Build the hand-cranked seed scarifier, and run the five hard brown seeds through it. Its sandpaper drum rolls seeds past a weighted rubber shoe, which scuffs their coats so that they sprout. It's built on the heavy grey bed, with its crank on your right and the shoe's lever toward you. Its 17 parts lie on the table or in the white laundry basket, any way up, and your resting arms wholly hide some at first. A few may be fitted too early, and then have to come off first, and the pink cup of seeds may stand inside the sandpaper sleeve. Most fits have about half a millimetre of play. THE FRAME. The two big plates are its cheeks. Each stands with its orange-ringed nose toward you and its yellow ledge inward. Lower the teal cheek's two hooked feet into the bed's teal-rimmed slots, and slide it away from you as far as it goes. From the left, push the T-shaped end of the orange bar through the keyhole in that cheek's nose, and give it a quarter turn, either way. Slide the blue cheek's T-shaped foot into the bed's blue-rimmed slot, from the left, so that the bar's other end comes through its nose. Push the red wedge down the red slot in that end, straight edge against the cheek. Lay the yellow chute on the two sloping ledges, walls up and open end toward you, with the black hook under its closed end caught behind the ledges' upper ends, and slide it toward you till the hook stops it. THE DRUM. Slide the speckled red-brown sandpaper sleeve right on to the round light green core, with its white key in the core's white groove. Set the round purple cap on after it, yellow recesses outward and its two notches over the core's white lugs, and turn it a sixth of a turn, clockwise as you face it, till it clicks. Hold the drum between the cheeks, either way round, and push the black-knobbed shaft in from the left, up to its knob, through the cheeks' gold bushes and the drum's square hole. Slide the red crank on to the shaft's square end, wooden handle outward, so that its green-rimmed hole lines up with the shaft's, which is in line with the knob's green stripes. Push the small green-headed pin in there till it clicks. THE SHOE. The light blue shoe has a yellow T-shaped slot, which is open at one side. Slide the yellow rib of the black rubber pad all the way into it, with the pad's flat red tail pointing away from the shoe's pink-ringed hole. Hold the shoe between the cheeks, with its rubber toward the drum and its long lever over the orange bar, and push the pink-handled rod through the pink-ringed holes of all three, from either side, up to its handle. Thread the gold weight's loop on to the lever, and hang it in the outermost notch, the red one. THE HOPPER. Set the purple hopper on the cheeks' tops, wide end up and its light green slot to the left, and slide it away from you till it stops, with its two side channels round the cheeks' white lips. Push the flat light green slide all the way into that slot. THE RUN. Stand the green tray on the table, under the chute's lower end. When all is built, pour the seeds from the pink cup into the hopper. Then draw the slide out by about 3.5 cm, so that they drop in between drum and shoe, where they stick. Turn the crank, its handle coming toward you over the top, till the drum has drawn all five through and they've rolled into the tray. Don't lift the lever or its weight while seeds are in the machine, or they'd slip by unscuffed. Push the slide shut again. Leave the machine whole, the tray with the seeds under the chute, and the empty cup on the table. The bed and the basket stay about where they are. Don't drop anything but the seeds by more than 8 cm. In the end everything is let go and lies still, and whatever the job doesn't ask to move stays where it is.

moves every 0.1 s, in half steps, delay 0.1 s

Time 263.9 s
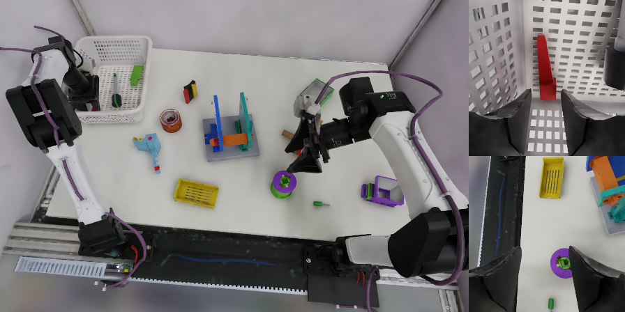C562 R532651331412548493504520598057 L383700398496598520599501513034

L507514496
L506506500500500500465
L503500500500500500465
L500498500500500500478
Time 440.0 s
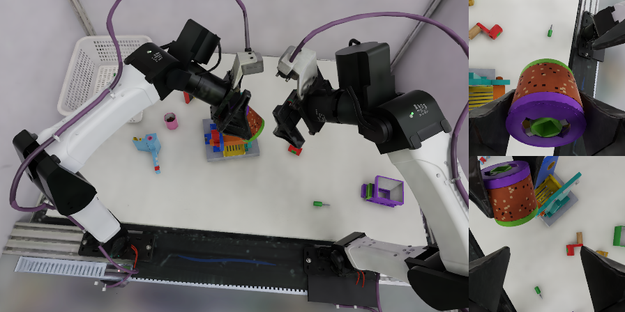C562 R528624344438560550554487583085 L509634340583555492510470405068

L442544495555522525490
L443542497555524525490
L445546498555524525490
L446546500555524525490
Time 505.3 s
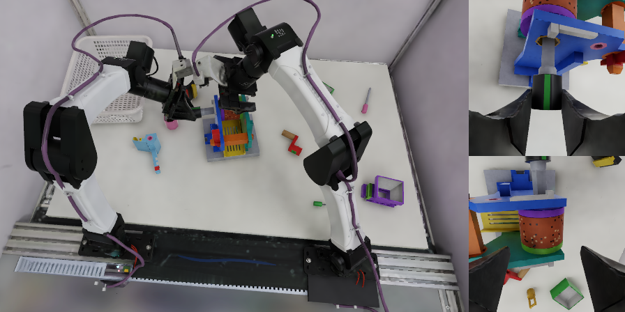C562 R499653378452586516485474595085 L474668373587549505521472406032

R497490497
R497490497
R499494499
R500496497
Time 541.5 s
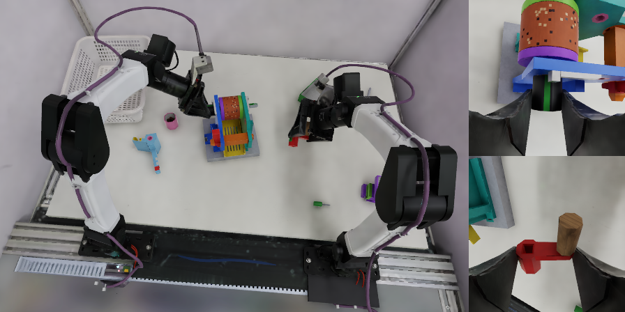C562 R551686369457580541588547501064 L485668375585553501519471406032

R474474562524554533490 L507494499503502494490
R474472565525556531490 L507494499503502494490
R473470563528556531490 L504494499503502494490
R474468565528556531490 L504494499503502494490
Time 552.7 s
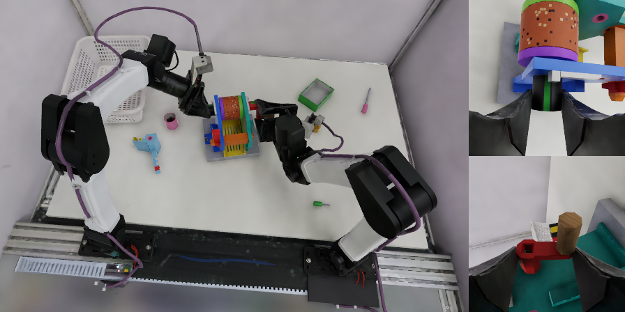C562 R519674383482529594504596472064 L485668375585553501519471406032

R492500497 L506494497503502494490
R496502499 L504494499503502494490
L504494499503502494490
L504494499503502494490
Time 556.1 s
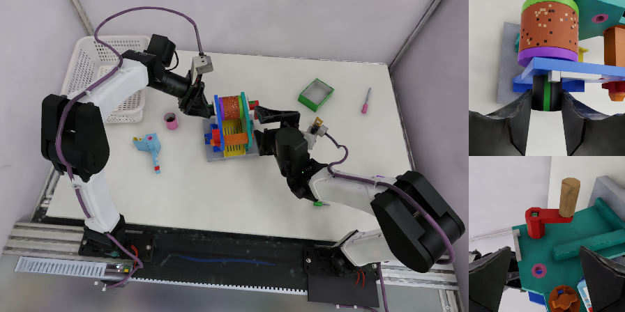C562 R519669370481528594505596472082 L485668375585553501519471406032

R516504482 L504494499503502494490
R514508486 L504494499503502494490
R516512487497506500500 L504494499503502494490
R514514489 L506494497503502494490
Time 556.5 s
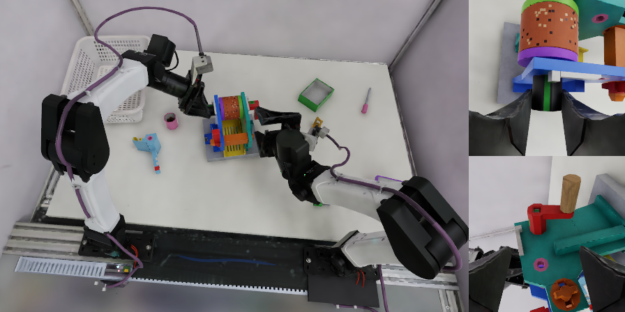C562 R519668369482528594505596472082 L485668375585553501519471406032

R514512489 L506494497503502494490
R513508490 L504494499503502494490
R511506492 L504494499503502494490
R507500496 L504494499503502494490
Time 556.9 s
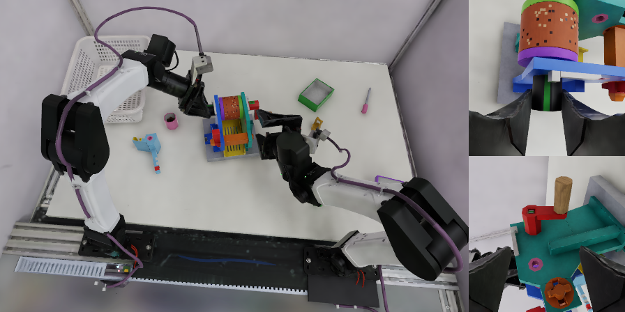C562 R521669368483529594504596471082 L485668375585553501519471406032

L506494497503502494490
L504494499503502494490
L504494499503502494490
L504494499503502494490
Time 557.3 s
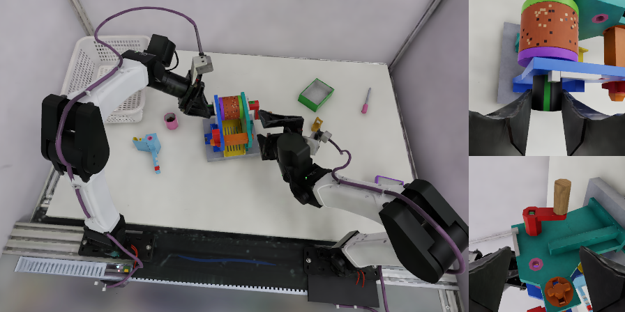C562 R521669367484529594504596471082 L485668375585553501519471406032

L506494497503502494490
R506504500499492493500 L506494497503502494490
R511508497497488486500 L506494497503502494490
R516514493495476474500 L504494499503502494490
R517518489495466466500 L504494499503502494490
R517522483495456460500 L504494499503502494490
R513528473493450456500 L504494499503502494490
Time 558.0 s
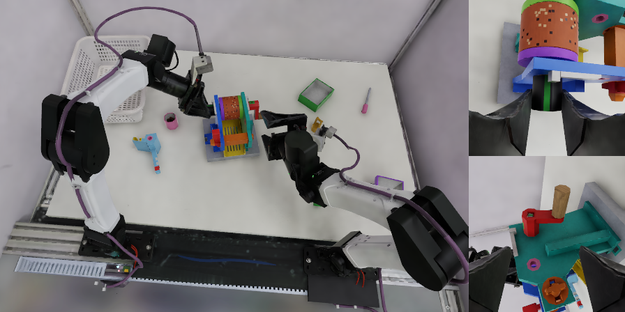C562 R525669367479532592516594471082 L485668375585553501519471406032

R509532466495446455494 L506494497503502494490
R509532460496442456494 L506494497503502494490
R509532458498442458492 L506494497503502494490
R510532456498440458500 L504494499503502494490
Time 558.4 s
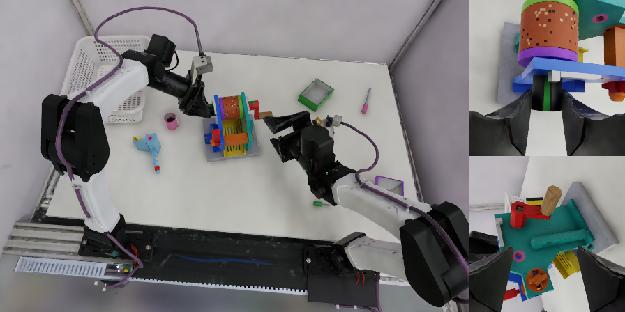C562 R530672364467539586538589475076 L485668375585553501519471406032

R509530452498440458493 L504494499503502494490
R509528452499440459495 L504494499503502494490
R509520455502440459493 L504494499503502494490
R509512458503440460500 L504494499503502494490
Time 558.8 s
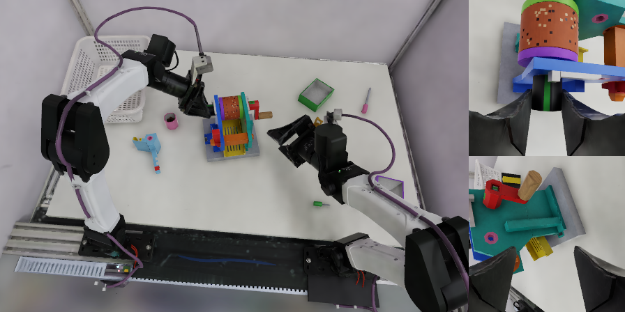C562 R534677357457549576559579483068 L485668375585553501519471406032

R509504463505440462494 L506494497503502494490
R512498466506440463500 L506494497503502494490
R514498466506440466494 L506494497503502494490
R517500463503440466500 L504494499503502494490
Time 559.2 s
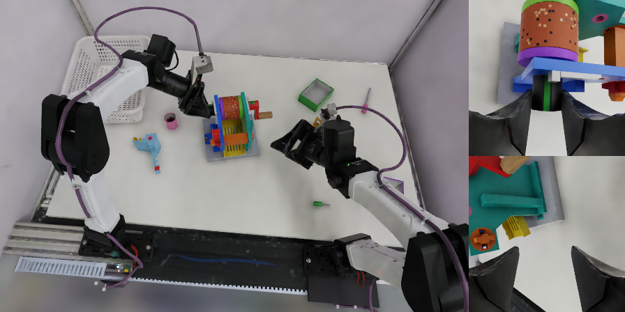C562 R537679353450557565574567498062 L485668375585553501519471406032

R517500461502438467494 L504494499503502494490
R516502459502438467500 L504494499503502494490
R517504458500438469500 L504494499503502494490
R520508455499440470500 L506494497503502494490
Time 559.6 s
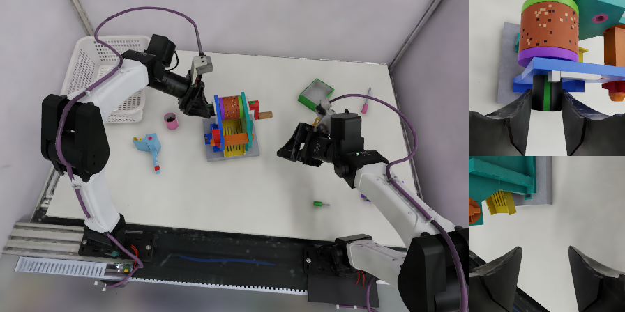C562 R541679348446566553583553518056 L485668375585553501519471406032

R520508455499440470500 L506494497503502494490
R522506456500440472500 L506494497503502494490
R519506456500440472500 L504494499503502494490
R520506458499440470500 L504494499503502494490
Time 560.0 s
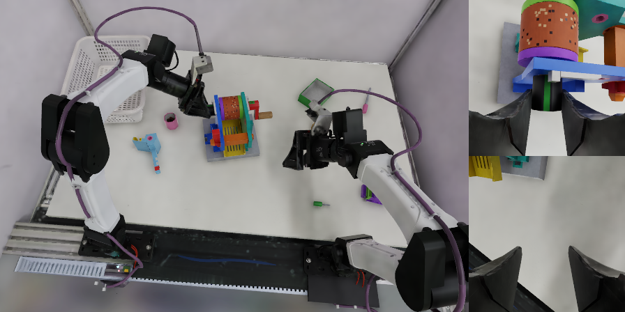C562 R544681343447575539584539539056 L485668375585553501519471406032

R520506461499442470500 L504494499503502494490
R522506462499444470500 L504494499503502494490
R523508461497444469500 L506494497503502494490
R526508461496446467500 L506494497503502494490
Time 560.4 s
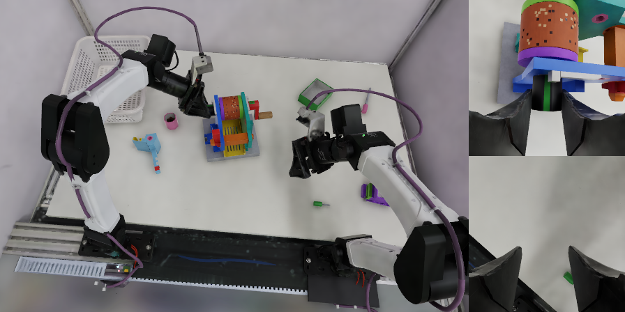C562 R548682338451583527577527558056 L485668375585553501519471406032

R526508461496444467500 L506494497503502494490
R529508461496446467500 L504494499503502494490
R529508461496446467500 L504494499503502494490
R529506461496446467500 L504494499503502494490
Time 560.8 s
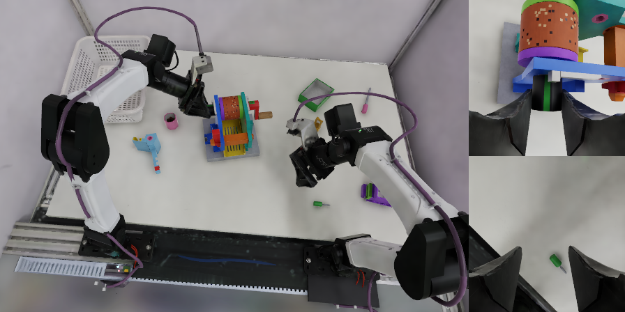C562 R552684332460590516565515575056 L485668375585553501519471406032

R529506463496446467500 L504494499503502494490
R529506463496448467500 L504494499503502494490
R531504466496450467500 L506494497503502494490
R531504466496450467500 L506494497503502494490
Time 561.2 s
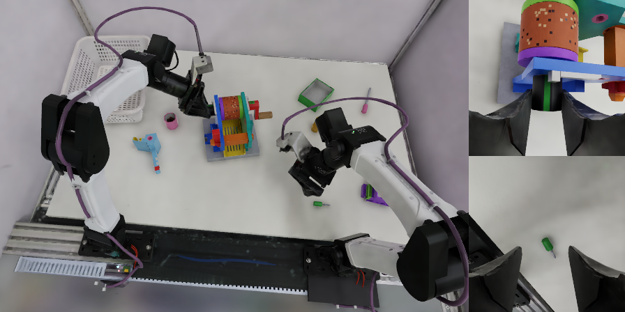C562 R555686328473596508547506588056 L485668375585553501519471406032

R534504466495450466500 L506494497503502494490
R536502465495450466500 L504494499503502494490
R537504466493452467500 L504494499503502494490
R539506465493454467500 L504494499503502494490
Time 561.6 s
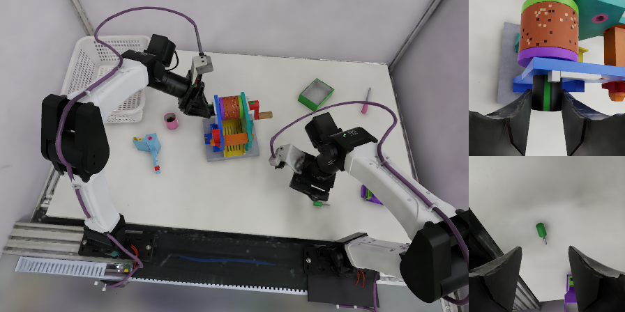C562 R559686325487599505526498597056 L485668375585553501519471406032

R534518469490462473500 L504494499503502494490
R529526472490470479500 L504494499503502494490
R521528479490478484500 L506494497503502494490
R513524485493484490500 L506494497503502494490
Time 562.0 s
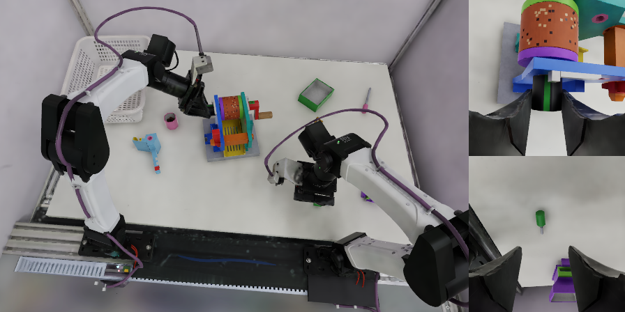C562 R563689322499600502511498599056 L485668375585553501519471406032

R507520490494488494500 L506494497503502494490
R501520493494492497500 L504494499503502494490
R500522494494494500500 L504494499503502494490
R497522494493496501500 L504494499503502494490
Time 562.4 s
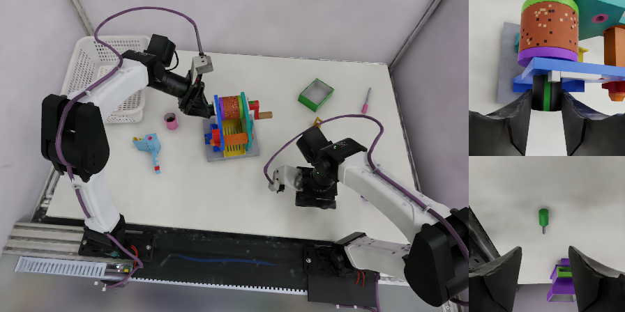C562 R564691321501600503508497600056 L485668375585553501519471406032

R499522493493496501500 L504494499503502494490
R499518493492496500500 L506494497503502494490
R500514492492496500500 L506494497503502494490
R500510492492496500500 L506494497503502494490
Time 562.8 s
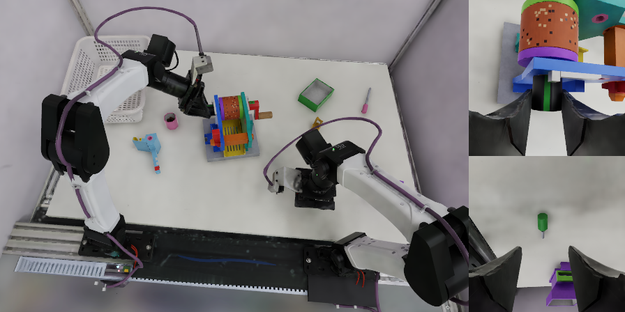C562 R564693322501600504507496600056 L485668375585553501519471406032

R499508490492496500500 L504494499503502494490
R500508489492496500500 L504494499503502494490
R500508489492498500500 L504494499503502494490
R500508489492498500500 L504494499503502494490
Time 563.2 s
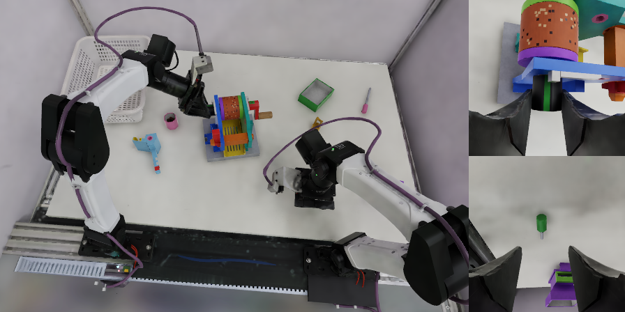C562 R564694322501600503507497600056 L485668375585553501519471406032

R499506490492498500500 L506494497503502494490
R499502493494498503500 L506494497503502494490
R497500494 L504494499503502494490
R497498497 L504494499503502494490
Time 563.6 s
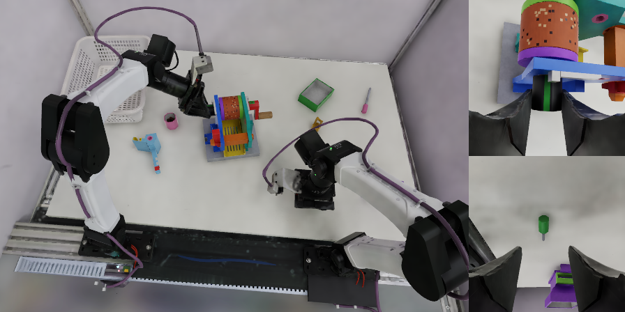C562 R564695321501600501505499600056 L485668375585553501519471406032

R499498496 L504494499503502494490
L506494497503502494490
L506494497503502494490
L504494499503502494490
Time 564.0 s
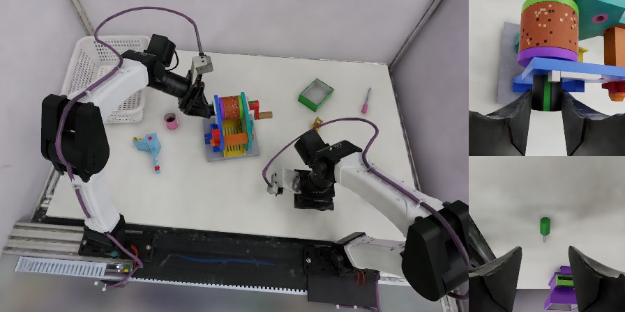C562 R563695321500600500505500600056 L485668375585553501519471406032

L504494499503502494490
L504494499503502494490
L506494497503502494490
L506494497503502494490
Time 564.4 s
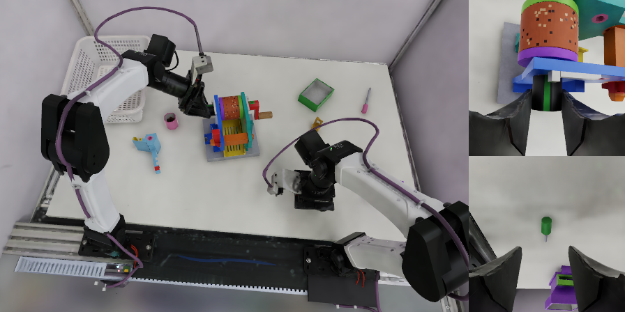C562 R563694321500600500505500600056 L485668375585553501519471406032

L504494499503502494490
L504494499503502494490
L504494499503502494490
R500514503500504500484 L506494497503502494490
R500526503501506501484 L506494497503502494490
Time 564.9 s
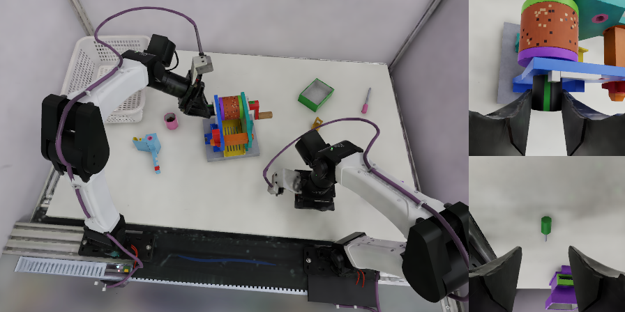C562 R564694321500600500505500600051 L485668375585553501519471406032

R500528503501506501489 L504494499503502494490
R499532504500506503500 L504494499503502494490
R494530508503506503500 L504494499503502494490
R494528508503506503500 L506494497503502494490
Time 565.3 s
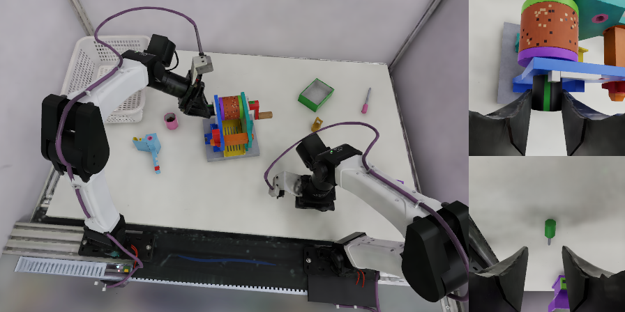C562 R565698320500600499507501600041 L485668375585553501519471406032

R493526507 L504494499503502494490
R493524510 L504494499503502494490
R493526507 L504494499503502494490
R493526507 L506494497503502494490
